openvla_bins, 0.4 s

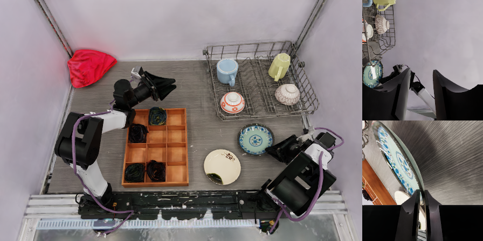R 364 121 966, -31 -15 94, 54 79 30, 5. L -37 -143 908, 82 -53 22, -11 -52 -85, 30. Camera 965, -2 -49 -87

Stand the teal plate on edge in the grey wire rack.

125 99 92 147 132 50 0 128 128 128 128 128 128 90
